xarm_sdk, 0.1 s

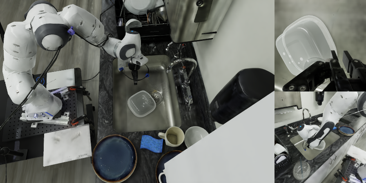R 558 61 -55, -5 -39 -92, 9 91 -40, 17. Camera 464 -521 974, 8 44 -89, 98 -20 -1
arm.set_servo_cartesian([558.1, 60.9, -54.5, -156.6, -0.6, 173.9])
arm.set_gripper_position(162)

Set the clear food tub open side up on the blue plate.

arm.set_servo_cartesian([563.1, 59.5, -50.9, -153.7, -0.4, 172.5])
arm.set_gripper_position(168)
